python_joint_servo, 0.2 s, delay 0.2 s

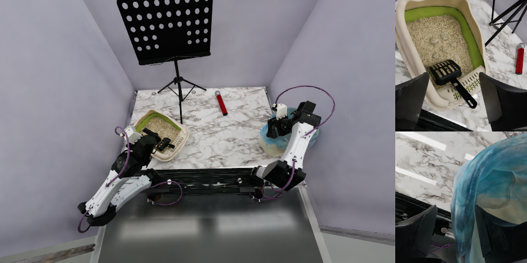R joints -33 71 80 -80 -26 -52, 219 -383 237, 47 22 -85, 40 -92 -2, 64. L joints -41 32 52 -62 -49 -63, 186 290 256, 87 25 -43, 45 -78 44, 84. Camera -156 27 961, 47 1 -88, -2 -100 -2
right.servo_j([-0.578, 1.242, 1.388, -1.402, -0.456, -0.904])
right.gripper.move(0.064)
left.servo_j([-0.722, 0.551, 0.909, -1.080, -0.856, -1.099])
left.gripper.move(0.084)

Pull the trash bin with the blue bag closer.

right.servo_j([-0.578, 1.242, 1.388, -1.402, -0.456, -0.907])
right.gripper.move(0.025)
